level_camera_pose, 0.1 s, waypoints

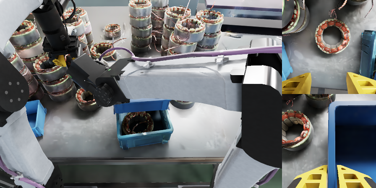R -96 392 365, -9 72 69, 99 0 14, 7. L -242 320 443, -1 99 17, 99 -1 13, 39. Camera 556, 0 74 68, 100 1 0
R476598341491572569599500514007 L440580361499599517599499513039

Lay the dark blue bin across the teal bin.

R476600341491572569599500513000 L440580361499599517599499513038
